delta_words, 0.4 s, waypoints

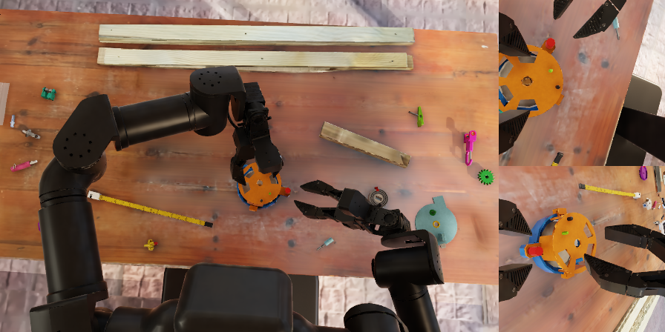R 138 1042 161, -70 64 31, 41 0 91, 36. L 22 1011 207, 10 93 -36, -96 0 -27, 69. Camera 1122, 0 97 23, 100 0 0

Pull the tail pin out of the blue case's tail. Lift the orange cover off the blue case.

R left 4 down 2 away 2 tipaway 0 open 1 L right 2 down 4 tipaway 0 close 1
